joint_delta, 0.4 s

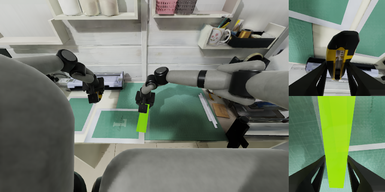R joints -58 13 -73 -77 -37 -24 -71, 475 55 35, 1 1 -100, 14 99 1, 49. L joints -58 64 -59 -90 -58 -46 -42, 513 322 110, 26 6 -96, -25 97 0, 41. Torso joints 595. Base. Camera 63 61 547, 70 0 -72, 0 -100 0

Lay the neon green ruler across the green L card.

R509446478481502550473457 L500500500500500500500459
